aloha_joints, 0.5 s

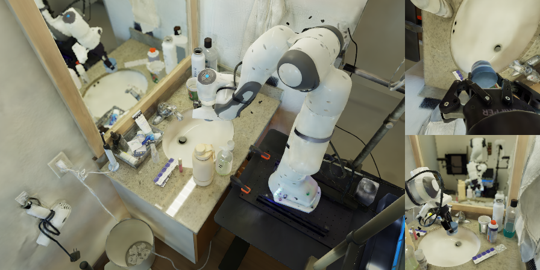R joints 15 2 -26 -149 -40 157 89, 462 -105 145, 13 -29 -95, 90 44 -1, 71. Camera -1 673 1193, 32 -50 -81, -84 -54 0
[0.270, 0.036, -0.453, -2.595, -0.699, 2.733, 1.547, 0.81]

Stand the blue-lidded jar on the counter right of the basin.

[0.160, 0.118, -0.534, -2.616, -0.750, 2.899, 1.464, 0.36]
